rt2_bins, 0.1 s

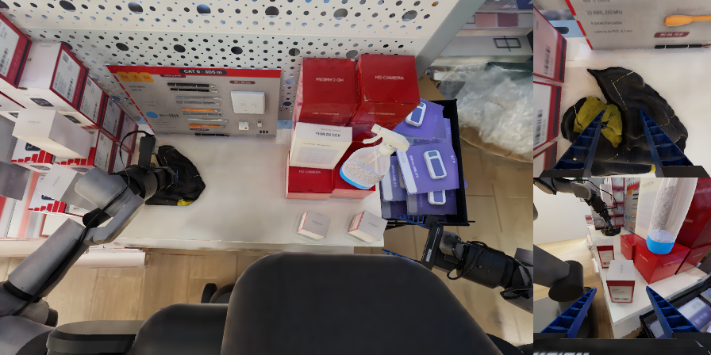R 217 -308 91, 35 86 -37, 93 -38 0, 91. L 386 341 28, 50 -1 -86, 0 -100 0, 60. Camera 145 21 838, 28 1 -96, 4 -100 0

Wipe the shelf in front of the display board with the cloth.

0 128 128 128 128 128 128 22 123 128 128 128 128 126 105
